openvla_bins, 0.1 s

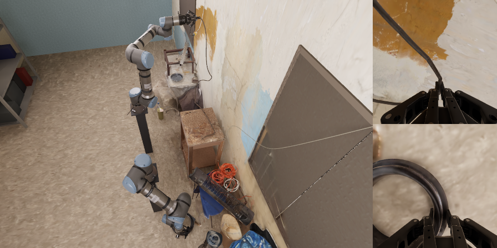R -68 1054 2102, -1 63 78, -30 74 -60, 31. L 102 -881 1799, 98 -16 7, -11 -88 -46, 8. Camera 2312, 0 -63 -77

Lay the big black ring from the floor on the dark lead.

128 125 124 128 128 128 0 128 128 128 128 128 128 1
